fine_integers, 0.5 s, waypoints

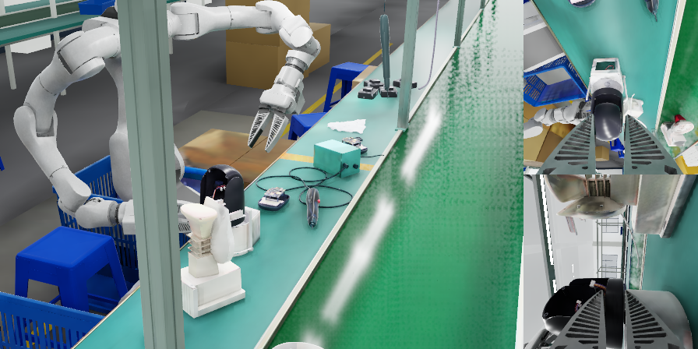R 343 -261 116, 99 14 7, 8 -3 -100, 32. L 428 -65 272, -17 -65 -74, 97 -25 0, 50. Camera 1085 -1673 888, -35 86 -38, 93 38 0
34261,-26142,11624,-12460,10288,-11674,3165,42751,-6502,27222,20440,15807,-7849,5030

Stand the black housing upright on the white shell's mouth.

34359,-26441,10654,-12558,10098,-11473,0,42756,-6505,27225,20439,15807,-7851,5031
